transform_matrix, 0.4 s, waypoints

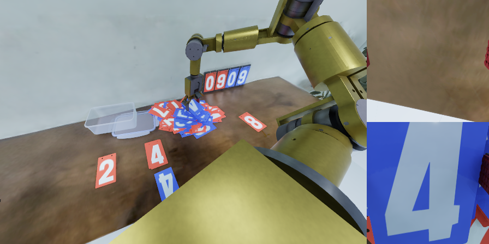R 487 -415 44, 1 -1 -100, -4 100 -1, 75. L 439 437 105, 0 0 -100, -1 -100 0, 83. Base. Head -35 48. Camera 51 -34 557, 54 -38 -75, -59 -81 -1
right matrix: -0.999 -0.038 0.006 0.487 -0.038 0.999 -0.008 -0.415 -0.005 -0.008 -1.000 0.044; gripper: 0.075
left matrix: 1.000 -0.005 -0.001 0.439 -0.005 -1.000 0.002 0.437 -0.001 -0.002 -1.000 0.105; gripper: 0.083
base: 0.000 0.000 0.000
head: -0.611 0.835

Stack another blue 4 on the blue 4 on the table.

right matrix: -0.989 0.147 -0.001 0.423 0.147 0.989 0.004 -0.332 0.002 0.004 -1.000 0.133; gripper: 0.071
